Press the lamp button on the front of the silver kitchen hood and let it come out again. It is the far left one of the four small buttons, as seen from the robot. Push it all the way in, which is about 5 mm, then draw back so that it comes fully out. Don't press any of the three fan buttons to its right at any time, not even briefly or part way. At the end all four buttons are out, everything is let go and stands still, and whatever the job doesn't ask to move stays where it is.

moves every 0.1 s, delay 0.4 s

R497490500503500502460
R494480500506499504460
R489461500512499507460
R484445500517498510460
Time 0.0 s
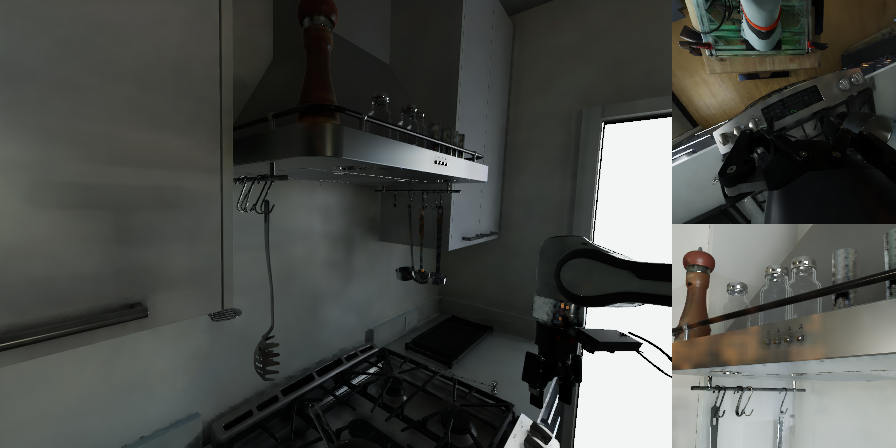C505 R612601393488598484408483464086e673537297

R479431499522497512460
R476424497524497514460
R475421497525497515460
R475421497524497515466
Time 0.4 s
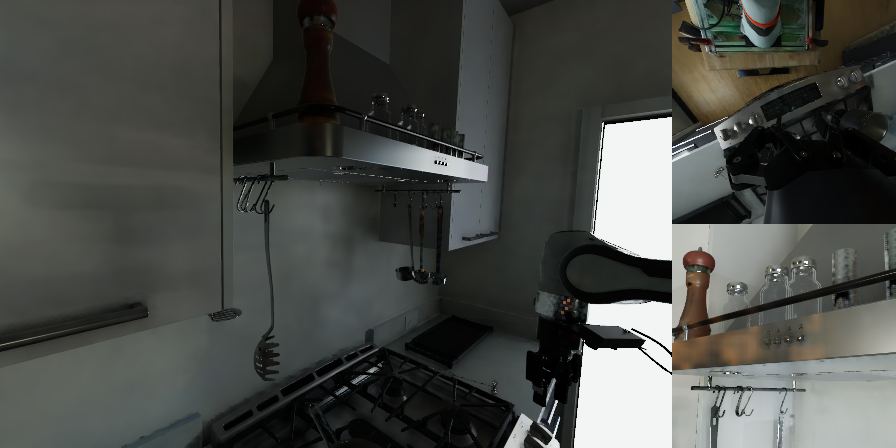C505 R611596394486598489409483462058e674539295

R475421498524497515475
R474422500524497515485
R473422501523497515494
R473422501523497514500
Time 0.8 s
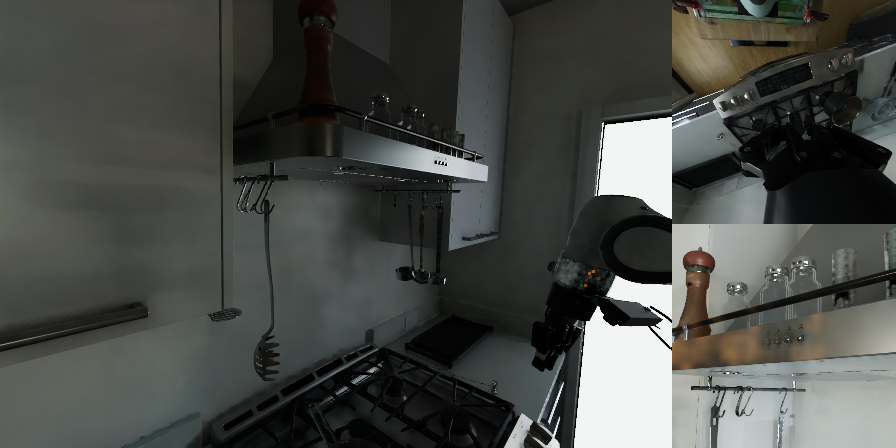C505 R605576394474596512413481455019e679546286

R472422501523497514500
R472422502523497514500
R471422502523496514500
R471422503523496514500
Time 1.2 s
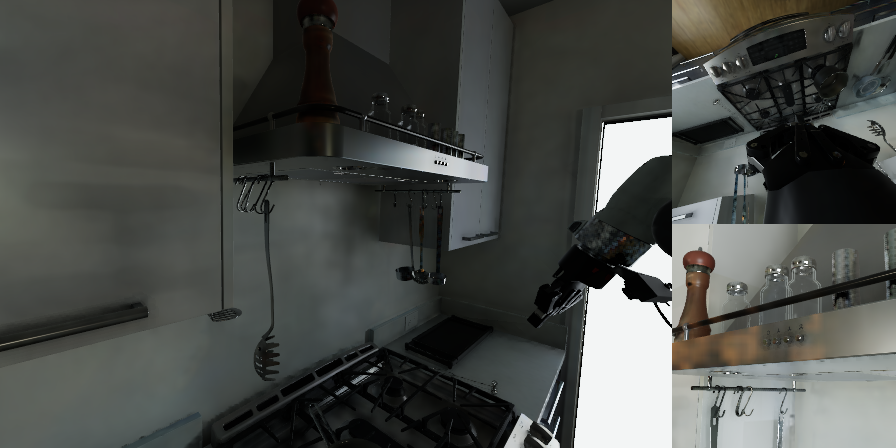C505 R600556394462587531416482449000e682551281

R471422504523495513500
R471422505523495513500
R470422507524495513500
R468423509524494513500
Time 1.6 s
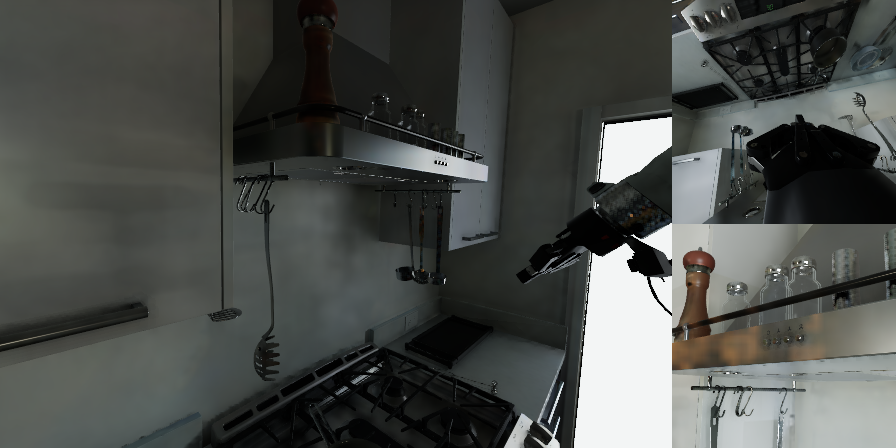C505 R592531396449568552420484443000e683553279

R465424513524494512500
R464424515523494512500
R464429518522495511500
R464433520521495510500
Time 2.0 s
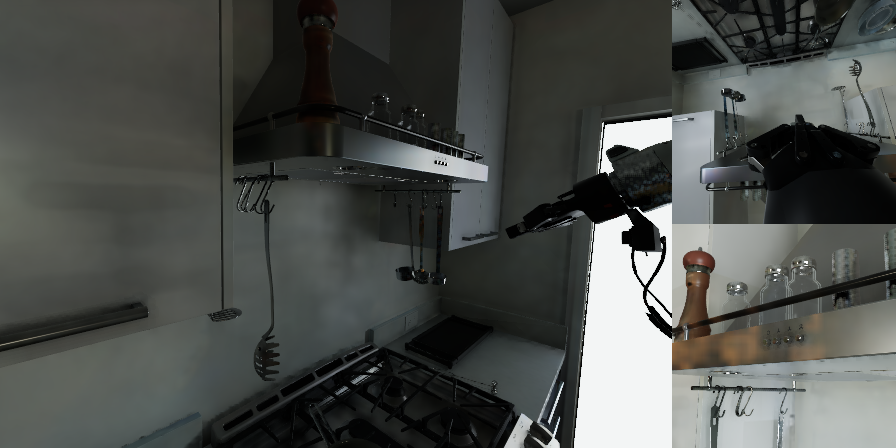C505 R585508397440545566423488438000e683552280

R466443520518495509500
R468450520516496508500
R473460517512496506500
R478468514510496504500
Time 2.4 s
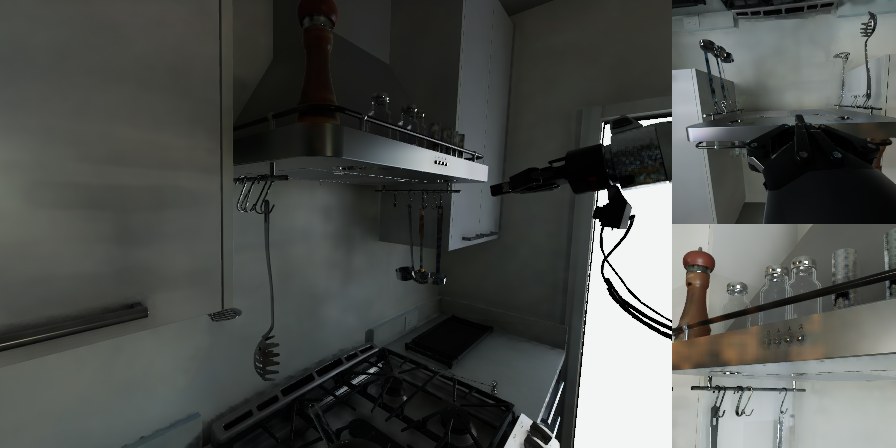C505 R577488400434521572426494433000e680548284

R484477508507497502500
R489483503505497501500
R493487500503498501500
R495488499503498501500
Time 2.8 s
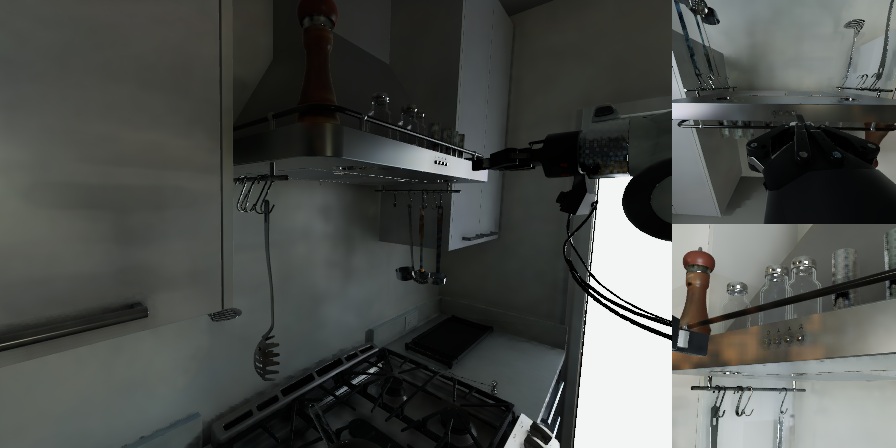C505 R570476406431505572427498431000e676542290

R495490499502498501500
R495491499502498500500
R495492499
R496494500
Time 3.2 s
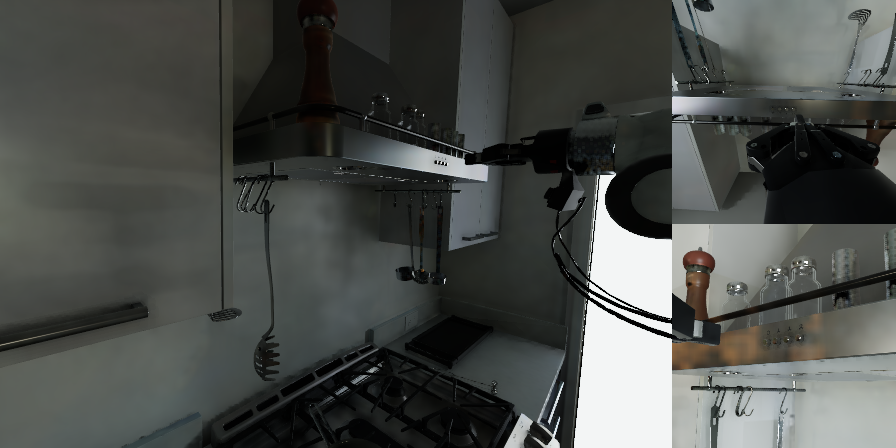C505 R568474408431502572428499431000e675540293

R497497501
hold
hold
hold
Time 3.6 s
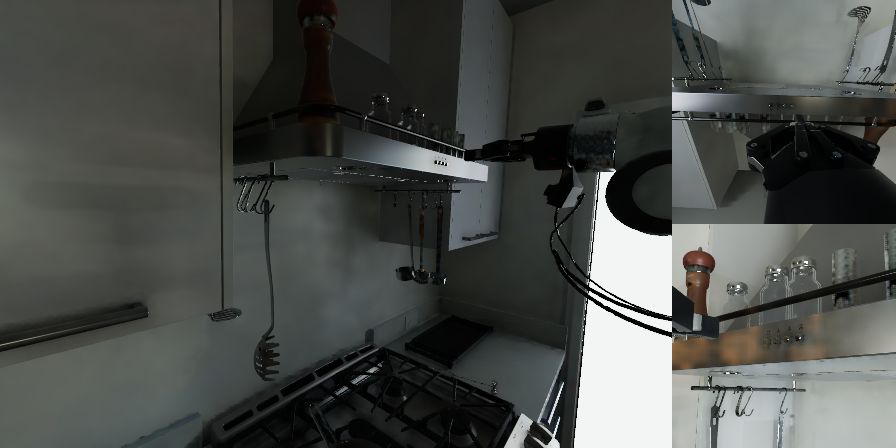C505 R567472407430500571429500430000e675540294

hold
hold
R495503507
R489505516
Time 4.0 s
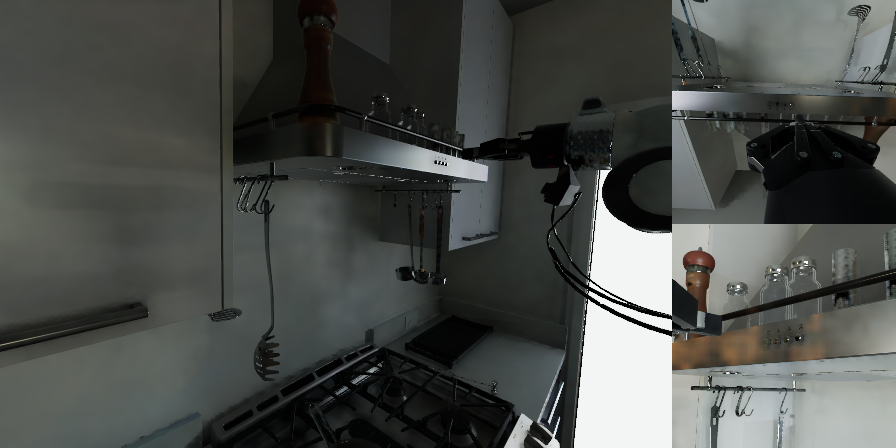C505 R566471408429500571429500429000e674539295

R483506523
R478505527
R483502521
R484499517
R486497514
R488496512
R489497511
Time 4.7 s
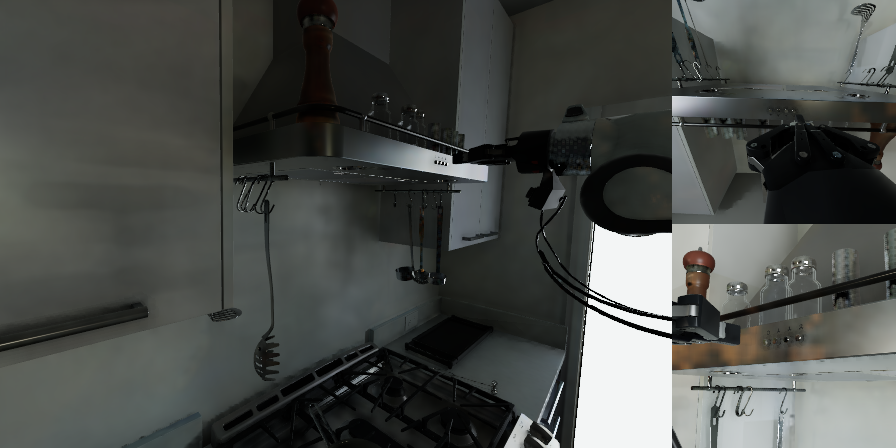C505 R562473413429501571429500429000e672537298

R492497510
R493498509
R495498508
R496498507
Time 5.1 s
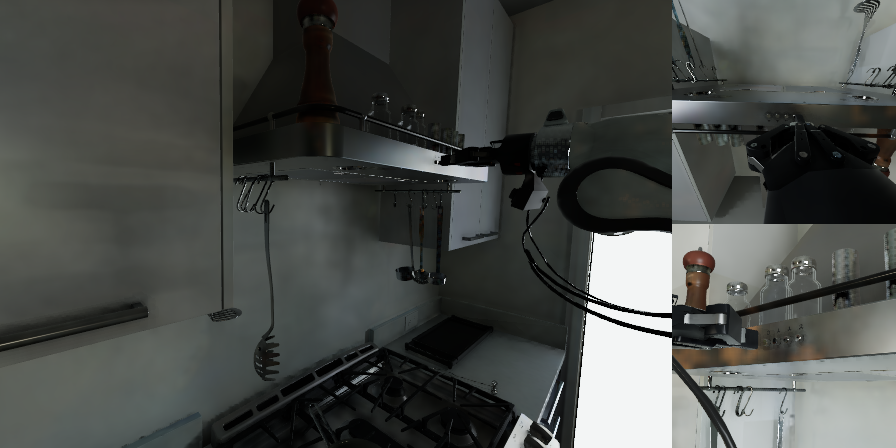C505 R558474417429501571429500429000e669535302

R496498507
R496498507
R495498508
R494499509
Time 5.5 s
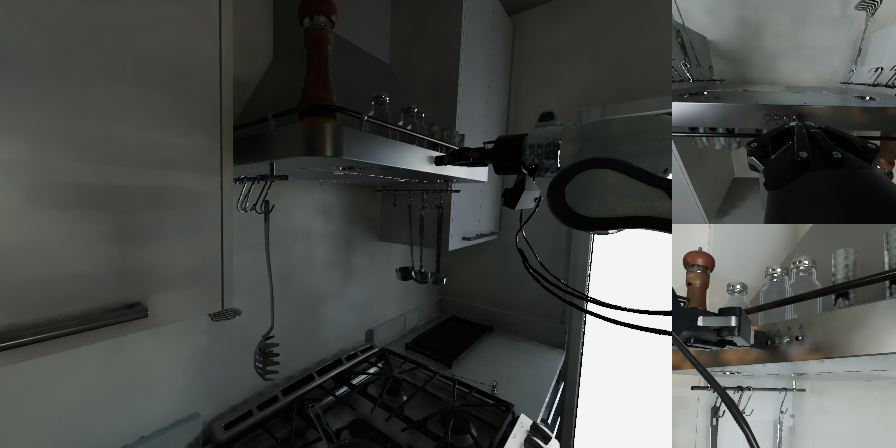C505 R556473419429501570430500429000e668534304

R493499510
R492499511
R491499513
R490499514
R490500514
R490500514
R490500514
R490500514
R490500514
R490500514
R490500514
R490500514
R501500503
R511500492
R522500482
R530501474
R534505471
R529511477
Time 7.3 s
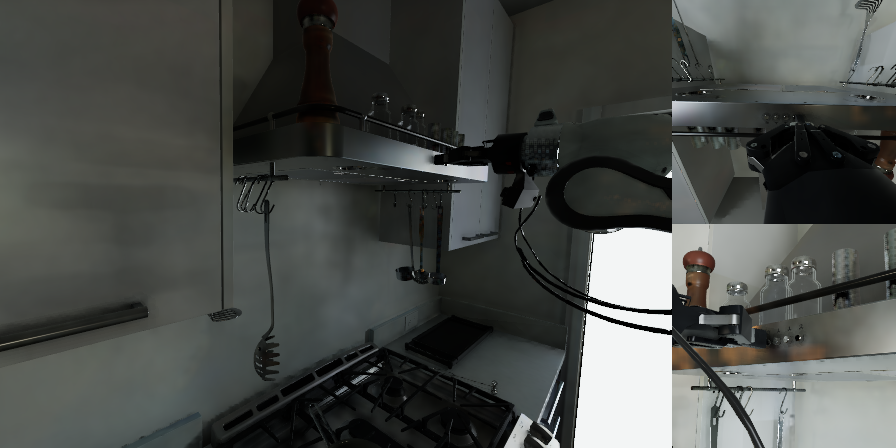C505 R555473419429500570430500429000e667533304

R526514479498500498500
R522516482497500498500
R520516485497500498500
R518515486497500497500
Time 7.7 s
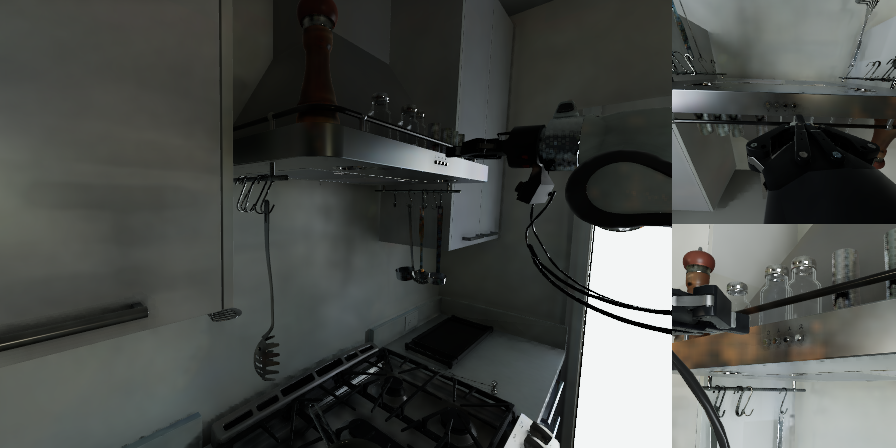C505 R561469413429497571429500429000e670536300

R516515488497500497500
R513514491497500497500
R512514492497500498540
R512514493497500498540
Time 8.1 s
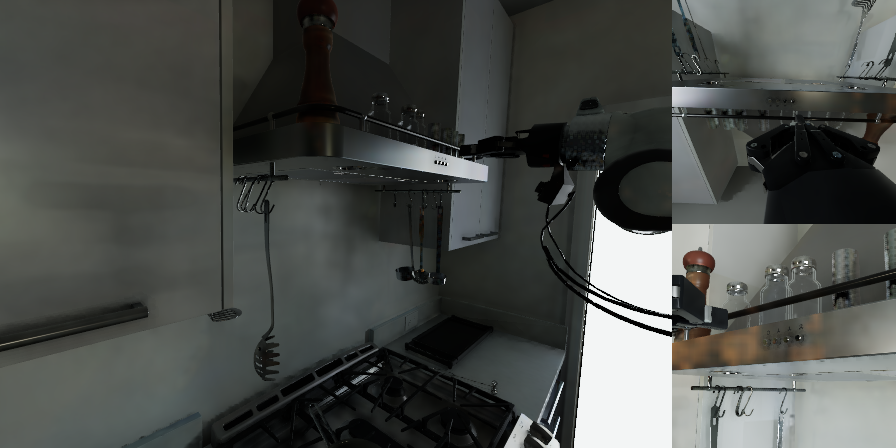C505 R566469409429497571429500429000e674538296

R512514492497500498540
R513514491497500497540
R511513492497500497540
R509513494497500497540
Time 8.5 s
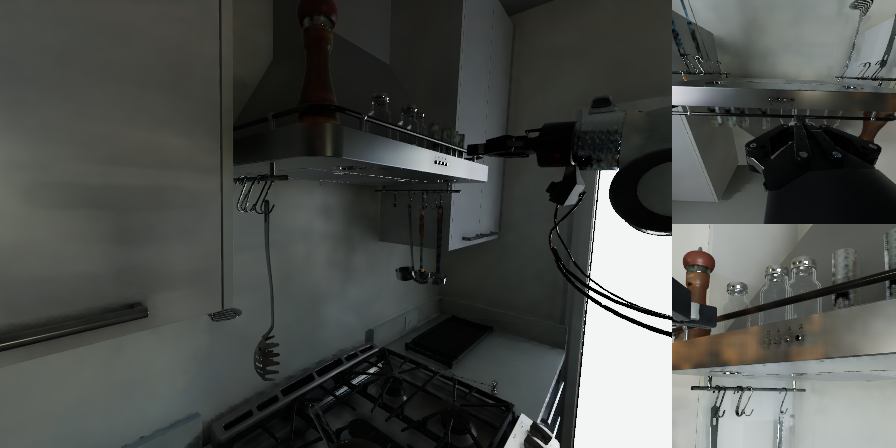C505 R568469406429497571429500429007e676540294

R507513496498500498540
R506513498498500498538
R506513499498500498529
R506512499498500498519
